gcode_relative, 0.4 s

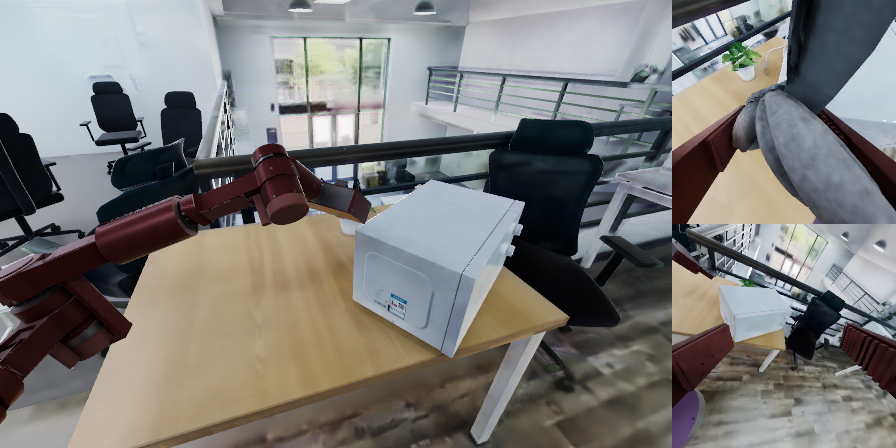R 223 -477 626, 91 1 -40, 20 -89 41, 92. L 691 -26 335, 65 -40 -64, -52 -85 0, 55. Base. Head 0 30. Camera 95 -1 656, 86 0 -50, 0 -100 0

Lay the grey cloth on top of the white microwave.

T2 G91 G1 X0.0 Y0.0 Z0.0 A0.0 B0.0 C0.0 S14.2
M100 (base) 18.3 -6.6 -1.5
